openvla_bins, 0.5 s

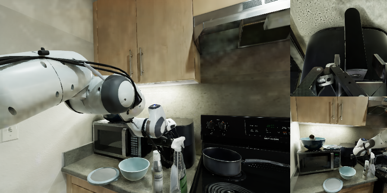R 147 340 904, 29 84 46, -88 4 48, 58. Camera 472, -2 -100 1

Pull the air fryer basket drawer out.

129 129 129 128 128 129 168
